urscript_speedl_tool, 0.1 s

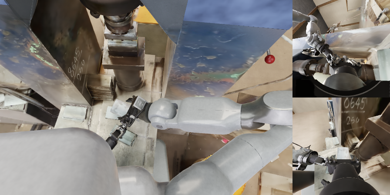R -105 987 266, -54 81 25, 42 -1 91, 83. L -66 989 229, 63 -22 74, 10 97 21, 13. Camera 1192, 0 95 31, 100 0 0

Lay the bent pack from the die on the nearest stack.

speedl(in_tool([0.003, -0.006, 0.000, 0.00, 0.00, 0.00]), a=5) # right
rq_move(138) # right
speedl(in_tool([0.000, 0.000, 0.000, 0.00, 0.00, 0.00]), a=5) # left
rq_move(255) # left
